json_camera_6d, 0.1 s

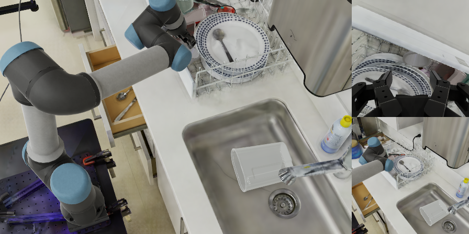R 29 -279 1587, 26 27 93, -70 -61 37, 62. Camera 1419, 0 -50 -86
{"arm": {"position": [0.029, -0.279, 1.587], "rotation": [-0.664, 0.747, -0.036, -0.703, -0.606, 0.372], "gripper": 0.062}}

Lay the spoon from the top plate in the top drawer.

{"arm": {"position": [0.045, -0.277, 1.587], "rotation": [-0.635, 0.772, -0.041, -0.731, -0.583, 0.354], "gripper": 0.062}}
